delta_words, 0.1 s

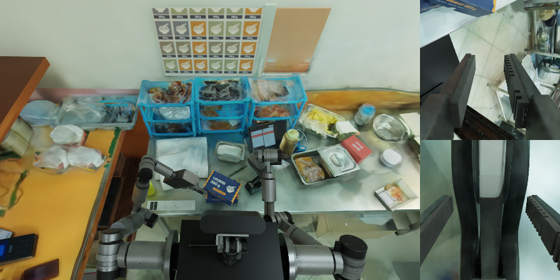R 261 1200 557, 19 97 12, 56 -1 -83, 53. L -49 1065 422, 71 69 -17, 66 -72 -22, 21. Camera 1284, -1 83 56, 100 1 0

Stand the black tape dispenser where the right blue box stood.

R right 0 open 39 L down 2 tipnear 1 cw 1 tipleft 1 open 1
